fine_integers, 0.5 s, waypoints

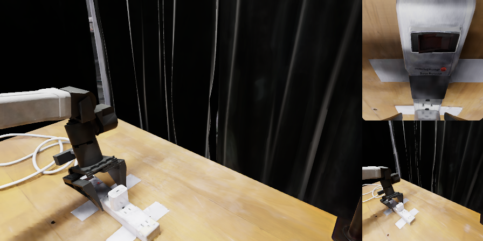R 510 -31 46, -1 -33 -94, 100 1 -1, 66. Camera 278 -422 456, 70 56 -43, 63 -78 1
51003,-3129,4594,20308,20520,-3649,6603

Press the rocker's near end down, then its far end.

51386,-3129,5940,20270,20192,-3282,6574
